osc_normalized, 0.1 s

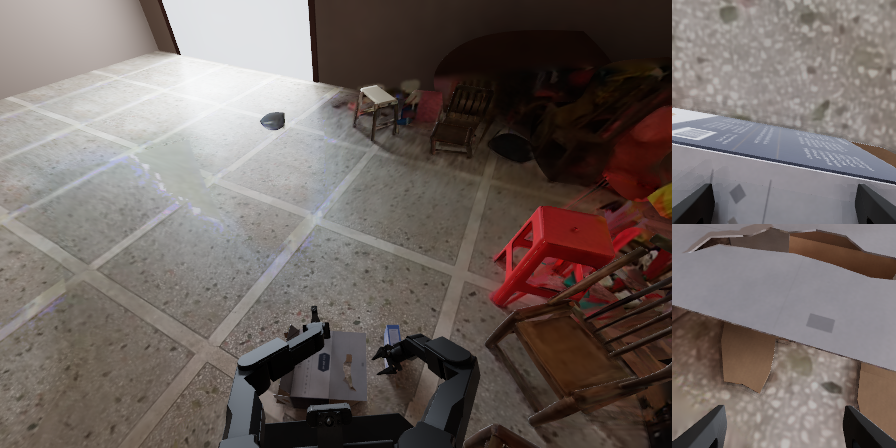R 387 -196 150, -17 81 -56, 98 21 1, 59. L 538 57 172, 36 3 -93, 7 -100 -1, 69. Camera -48 -16 1464, 70 -3 -71, -5 -100 -1

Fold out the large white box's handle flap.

[0.005, 0.044, -0.002, 0.027, 0.011, 0.082, -0.19, 0.000, 0.000, 0.000, 0.000, 0.000, 0.000, -0.40]
